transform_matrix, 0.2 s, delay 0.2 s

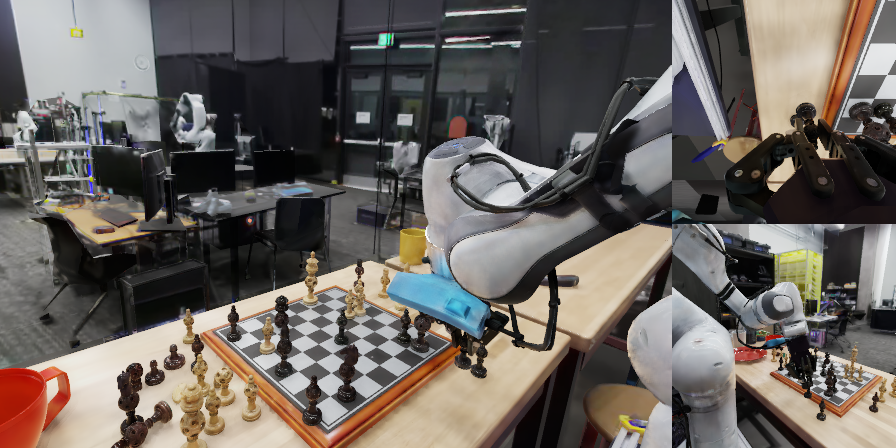R 287 -52 87, 0 -34 -94, 100 0 0, 21. Camera 50 477 420, 70 -67 -25, -68 -73 4
matrix: -0.001 1.000 0.004 0.287 0.939 0.002 -0.344 -0.052 -0.344 0.004 -0.939 0.087; gripper: 0.021

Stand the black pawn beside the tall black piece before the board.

matrix: 0.235 0.969 -0.077 0.282 0.921 -0.248 -0.301 -0.058 -0.311 0.000 -0.950 0.043; gripper: 0.000
